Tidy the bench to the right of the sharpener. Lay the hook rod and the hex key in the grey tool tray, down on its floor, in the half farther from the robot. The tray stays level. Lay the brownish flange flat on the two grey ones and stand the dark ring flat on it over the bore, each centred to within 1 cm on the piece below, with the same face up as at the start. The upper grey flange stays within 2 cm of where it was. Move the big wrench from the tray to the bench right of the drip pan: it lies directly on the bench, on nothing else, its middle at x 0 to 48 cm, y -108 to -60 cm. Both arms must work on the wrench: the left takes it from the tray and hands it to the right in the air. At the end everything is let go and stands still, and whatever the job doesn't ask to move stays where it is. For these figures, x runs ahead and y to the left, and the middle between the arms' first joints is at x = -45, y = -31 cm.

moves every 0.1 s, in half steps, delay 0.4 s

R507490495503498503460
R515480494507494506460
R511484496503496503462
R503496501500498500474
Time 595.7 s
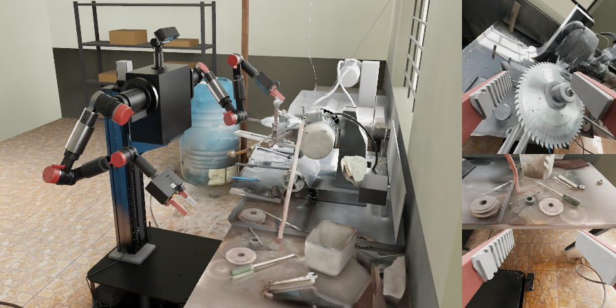C520 R462686598573562473467498406071e342667626 L563624767572563471497462408071e510645771

R499502503500500500486
R499504503500500500495
R500502504
R498502505
hold
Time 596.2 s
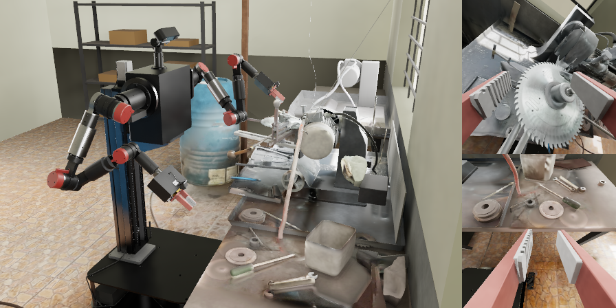C520 R464683597573564475469499405026e348670621 L563624767572563471496462408071e510645771

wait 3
R505504492503504501500e511506500
R517518472511516500500e536520504
R535536451523530498500e562532513
R551550443535538496500e592542519
R569558451544544497500e617542523
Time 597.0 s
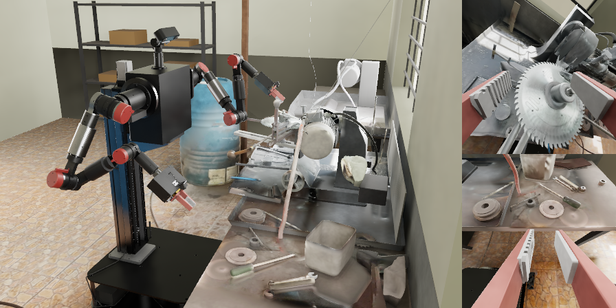C520 R464683597573564475468500405023e350671622 L563624767572563471496462408071e510645771

R587560470551544498500e642536522
R603556496555540499500e652522525
R616546525556536501500e655506526
R620528554550528503500e648492525
R613512569544518505500e632480524
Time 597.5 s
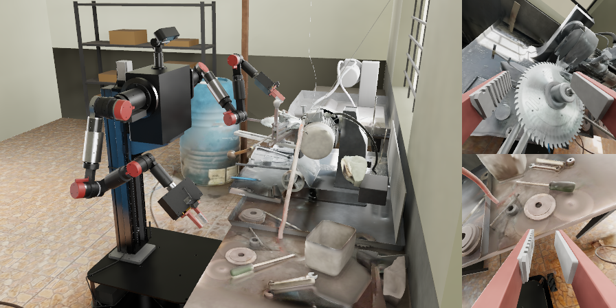C520 R477696585565572474439527425023e372679626 L563624767572563471496462408071e510645771

R596502571538512505500e610472521
R573492560527508505500e582474515
R542492538514502503500e548482508
R516494515e517494505
R503498503
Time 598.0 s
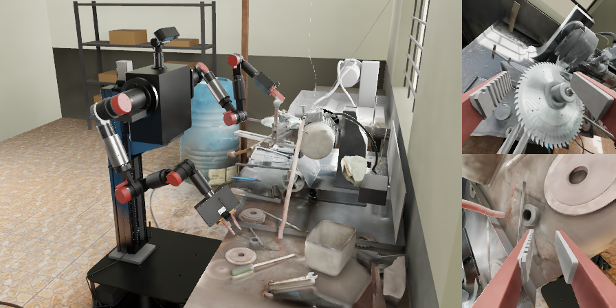C520 R507706596557582494422552464023e409679632 L563624767572563471496462408071e510645771

hold
hold
hold
R515520499500502500500e503498503
R543558501500504500500e511496507
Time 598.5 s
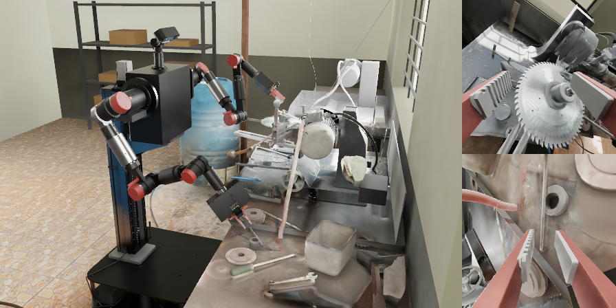C520 R514705602555583501420553471023e419675634 L563624767572563471496462408071e510645771

R546564504500504500500e511496507
R520530503e505498502
R502506499
hold
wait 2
R501500502500500500477
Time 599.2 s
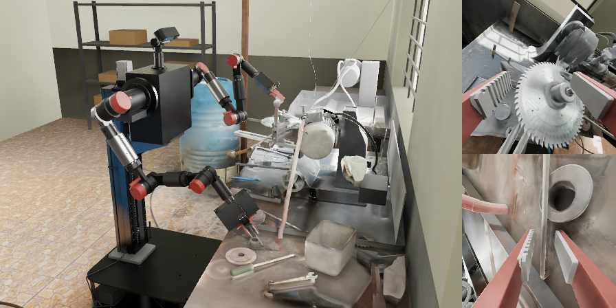C520 R521715603555583500420553473023e420675635 L563624767572563471496462408071e510645771

R500500500500500500477
R500500500500500500487
hold
hold
hold
R500476500
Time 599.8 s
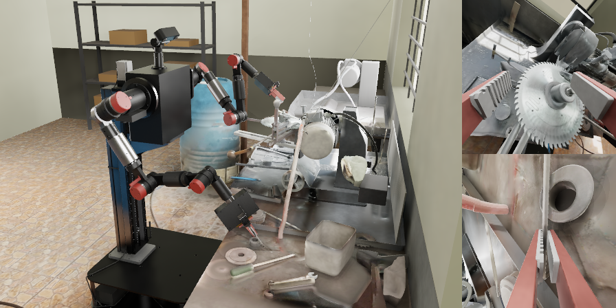C520 R521715603555583500420553473005e421675635 L563624767572563471496462408071e510645771

R497450499
R474432503499500503496
R447422511496498506496
R439418514494496507496
R439420514494498507496
R440420511495498504496
R440420511495496504496
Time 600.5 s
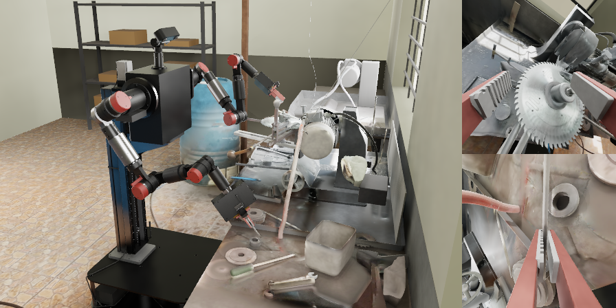C520 R517704604554584499419552473005e422674634 L563624767572563471496462408071e510645771

R466454506
R494490500
hold
hold
R514478550501484497496e516492513
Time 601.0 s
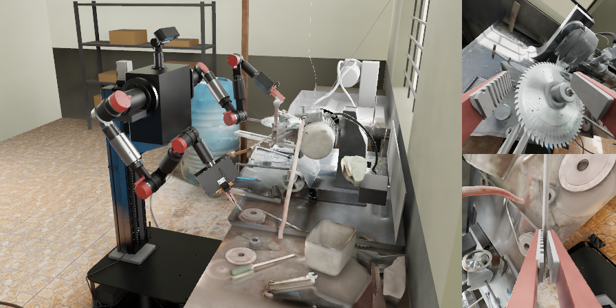C520 R501683607550587497417547468005e426672633 L563624767572563471496462408071e510645771

R533422676504442488496e544476545
R521362793502398476496e568454580
R501410689500434483496e541470553
R467406683494430479496e538464556
R423384731483400472496e547446574
R427414667485424476496e535456560
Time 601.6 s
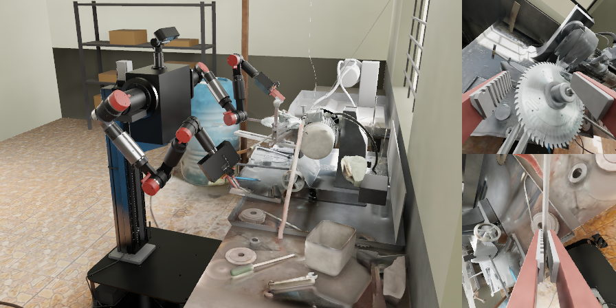C520 R504671633553584514434551445005e431669638 L563624767572563471496462408071e510645771

R468468559495472491496e511482524
R495494510
hold
hold
hold
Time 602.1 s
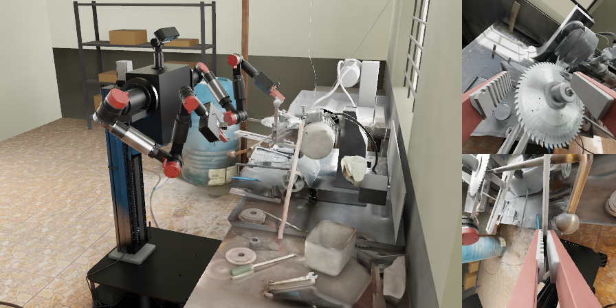C520 R493647681549576543495552414005e442658653 L563624767572563471496462408071e510645771

R503500503497498499496e500500500
R514504516492492496496e502498499
R529510532486482492496e503498501
R542516544481474488496e503498501
R551528558476468487496e506496500
R555542569469464486496e508494499
R560556572464460483496e508494499
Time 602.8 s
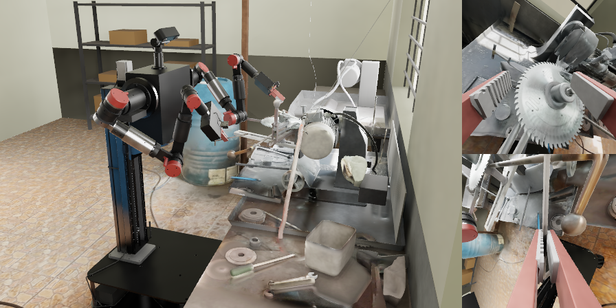C520 R495647684548577542501548412005e442658654 L563624767572563471496462408071e510645771

R562572571460458483496e508494499
R563590566455456482496e510494498
R561606554453456483496e509494497
R560616535453458483496e509494495
R559620515451460482496e509494495
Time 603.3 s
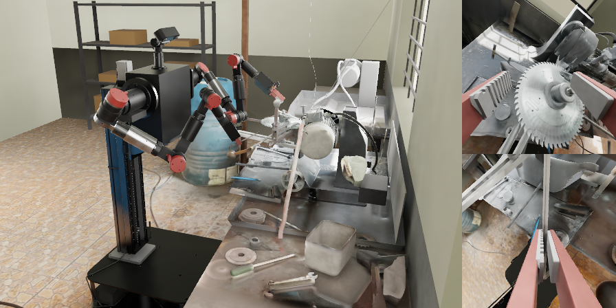C520 R510659702545582535537518409005e444657654 L563624767572563471496462408071e510645771

R558618496451462484496e511492494
R556608477454464485496e511492496
R553596464457470486496e509494495
R548580457462474489496e509492497
R540562458467478491496e508494497
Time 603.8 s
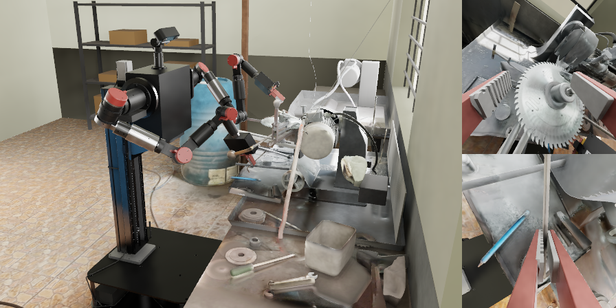C520 R527689712549586515570472435005e447655653 L563624767572563471496462408071e510645771

R530542466476486494496e506494498
R516522479486492497496e502498499
R505508492e500500500
hold
hold
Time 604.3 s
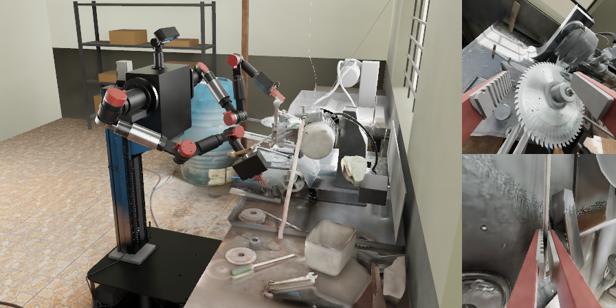C520 R539712702556583498578446470005e449653651 L563624767572563471496462408071e510645771

hold
hold
R500500500502500499514
R500500500502500499512
R501500502500500500506
hold
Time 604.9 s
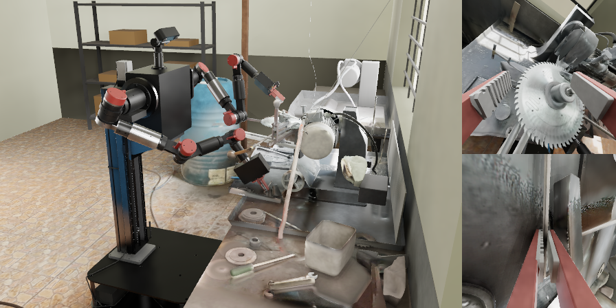C520 R541713700557582496579444474005e449653651 L563624767572563471496462408071e510645771

hold
hold
R489472500
R480444499
R463430497505494496500
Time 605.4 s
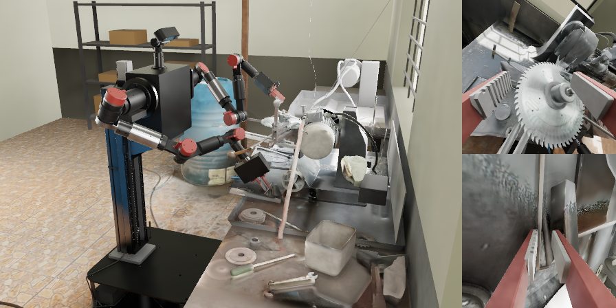C520 R541712701558581496578443475016e449653651 L563624767572563471496462408071e510645771

R446424492507488491500e465548457
R439426486507486491500e460548459
R438426489509488490500
R440424488509488490500
R440424488507486491500
R441424490507486489500
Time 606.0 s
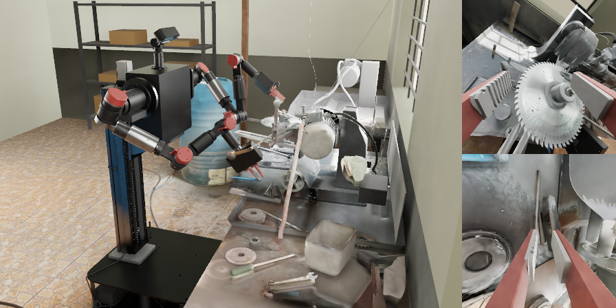C520 R531696701561579503577441478016e446658644 L563624767572563471496462408071e510645771

R440422492508486488500
R439422491509486490500
R439422491507486491500
R439422491507486489505
R441422490509486490505
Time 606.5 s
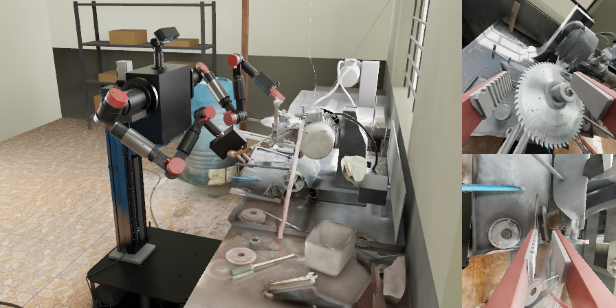C520 R514674698567572517574435483016e442662634 L563624767572563471496462408071e510645771

R441422490509486490500
R439422491507486489500
R466458495504492494500
R494490500e496504508
Re494506507
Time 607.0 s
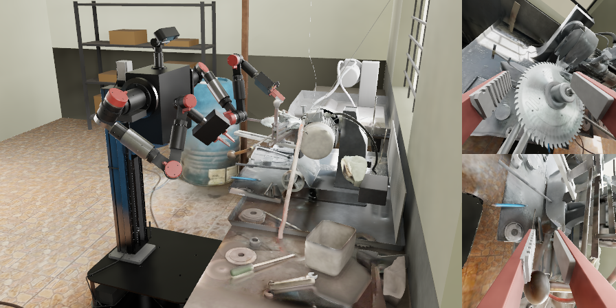C520 R498653696570564532570430487020e443662630 L563624767572563471496462408071e510645771

hold
hold
hold
R507498495503504501500e500500500
R531490484511514507500e501498502
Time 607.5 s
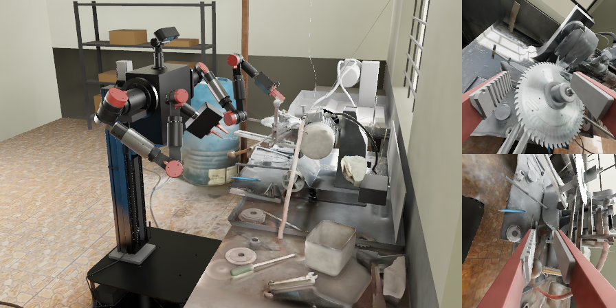C520 R492645695570561537568427489020e445660631 L563624767572563471496462408071e510645771

R560482467523528511500e501498504
R583480448535542515500e500498504
R602484428544552520500e503496508
R611494408550560526500e503494509
R614510388554568531500e506492511
R609532373557572532500e506492511
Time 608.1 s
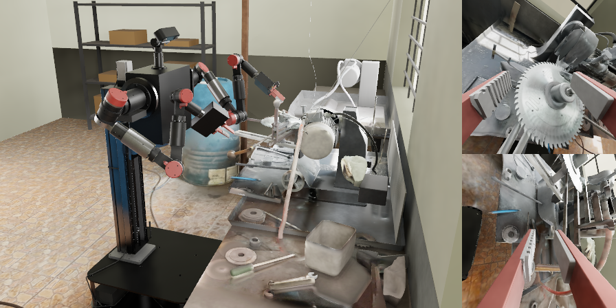C520 R501643690572561533569435469020e445659632 L563624767572563471496462408071e510645771

R596558367557572534500e503494509
R579584367556572537500e505492509
R558608379553570540500e505492509
R536626395549566541500e505492509
R515632420547560540500e505494507
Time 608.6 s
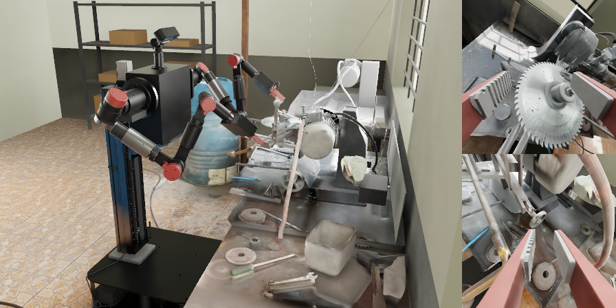C520 R531646660572567520540484410020e446658634 L563624767572563471496462408071e510645771

R499630445542552538500e504494505
R488624466535542536500e504494505
R481610484529534532500e503494503
R480588497522528526500e501498504
R482564504515520518500e501498502
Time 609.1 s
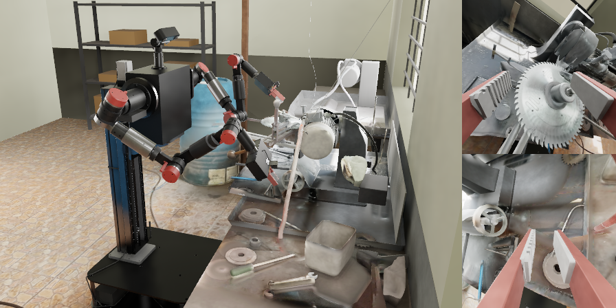C520 R543678631553583516474534410020e447656636 L563624767572563471496462408071e510645771

R489536504508510510500e501500502
R496512501e502498499
hold
hold
hold
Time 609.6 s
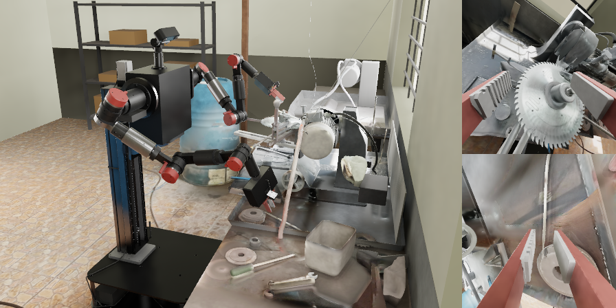C520 R538702629537590523443542430020e448655637 L563624767572563471496462408071e510645771

hold
R510522505e501498497
R528560517e504494494
R527564522e506494493
R510532511e503496497
R501506502
hold
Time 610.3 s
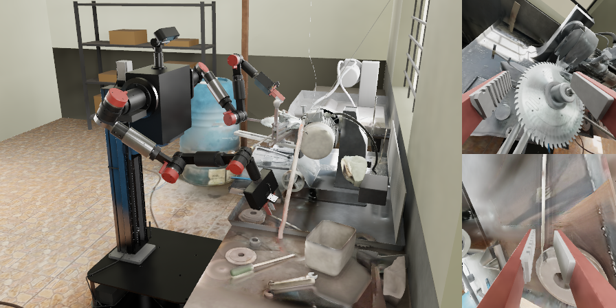C520 R540707630536590524442542430020e448655637 L563624767572563471496462408071e510645771

hold
hold
R500500500500498500479
R502500499500498500479
R500500500500500500489
hold
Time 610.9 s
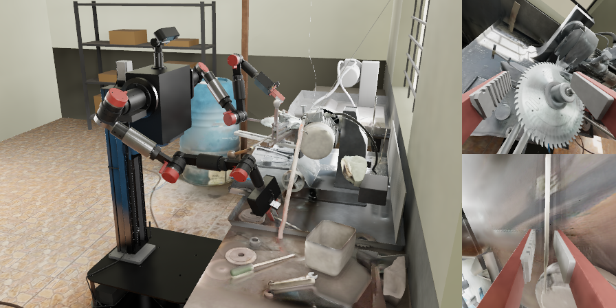C520 R543713632536590524442542430020e448654637 L563624767572563471496462408071e510645771

hold
hold
R500474500
R498450501
R472440517495490493497
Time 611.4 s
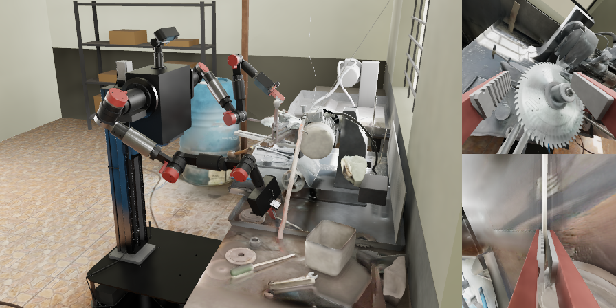C520 R543713632536590524442542430004e448654637 L563624767572563471496462408071e510645771

R444436538490480484497
R432436546489478483497
R432436546490478484497
R433438544490480484497
R435436543489480483497
R435436543491478482497
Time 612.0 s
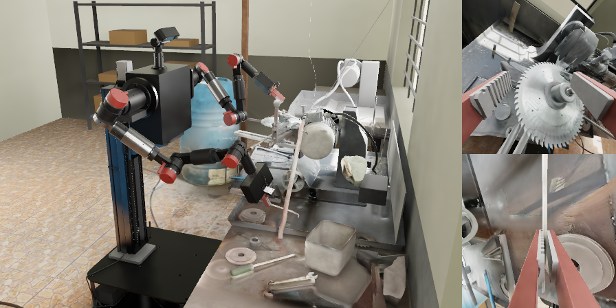C520 R535698636541588523452542423004e443658644 L563624767572563471496462408071e510645771

R433436544491478482497
R432436542489478483497
R435436543489478483497
R435436543489478483497
R435434543489478483497
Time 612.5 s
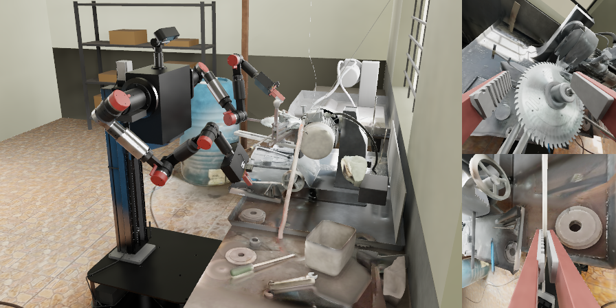C520 R517680648550583524476540411004e432665654 L563624767572563471496462408071e510645771

R434434541489480483497
R434434541489480483497
R435434543489478483497
R437434542489478483497
R466462523495488491497
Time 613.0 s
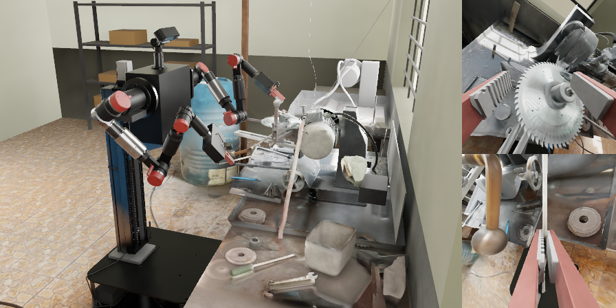C520 R498662660559577527502532405004e428667657 L563624767572563471496462408071e510645771

R493490505
hold
hold
hold
R500504504496496500497e498500501
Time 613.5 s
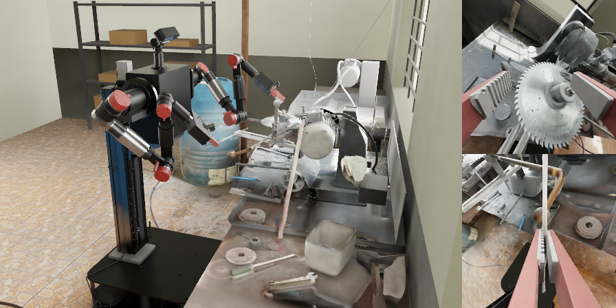C520 R484648670563571531521523405004e432664660 L563624767572563471496462408071e510645771

R502512516488484502497e503498501
R505522530476468505497e509494501
R504530539465456509497e511492502
R501540542457448511497e516488503
R498546541453442511497e514490503
R494552536451438512497e514490503
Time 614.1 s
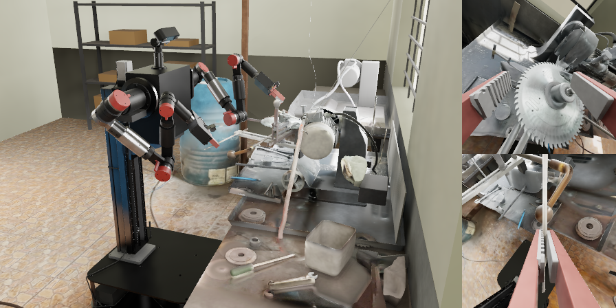C520 R485650672559574531529517406004e433663660 L563624767572563471496462408071e510645771

R491552529450438514497e515490501
R490550519451442516497e516488503
R490546508454450515497e513490501
R491538499462458514497e511492500
R494528496473468512497e509492501
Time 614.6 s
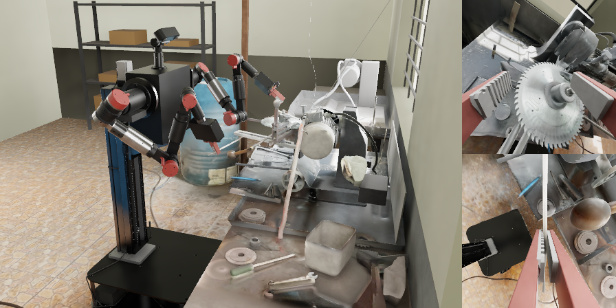C520 R484663683535591520575486435004e437661660 L563624767572563471496462408071e510645771

R497516497483484506497e506496500
R497504499492494503497e503498501
hold
hold
hold
